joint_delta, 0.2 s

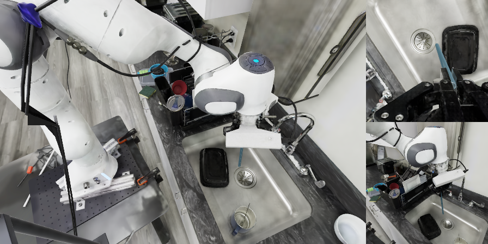R joints 8 1 -41 -128 3 138 -86, 479 -304 257, 16 -7 -99, -75 64 -17, 10. Camera 120 -489 841, 32 51 -80, 85 -53 0

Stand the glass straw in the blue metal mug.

R442580490556639483338491
